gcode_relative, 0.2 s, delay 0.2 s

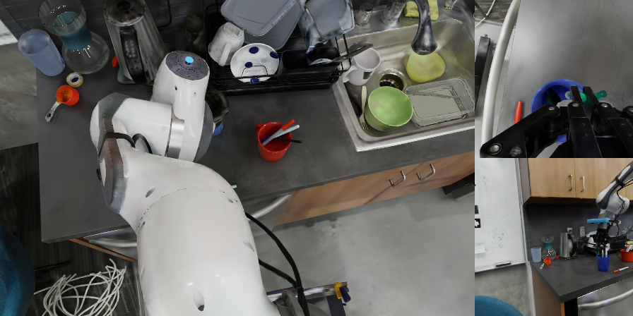R 440 110 146, -3 34 -94, 99 17 3, 10. Camera 99 -11 932, 36 -8 -93, -20 -98 1

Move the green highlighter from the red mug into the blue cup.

G91 G1 X0.0 Y0.0 Z0.0 A0.0 B0.0 C0.0 S26.8
